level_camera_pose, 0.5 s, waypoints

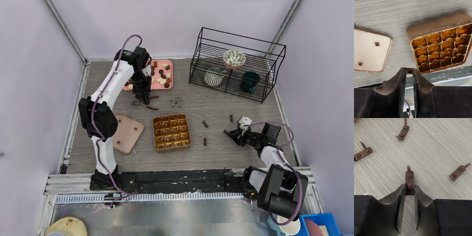R 257 886 361, -69 41 60, 64 -5 77, 14. L -148 768 481, 17 99 3, 98 -16 -6, 12. Camera 939, -1 89 45, 100 1 0
R564722340431541560564495577014 L463692370517599503598484494012

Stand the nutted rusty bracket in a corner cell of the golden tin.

R550712352454556569578489562000 L463692370517599503598484494000
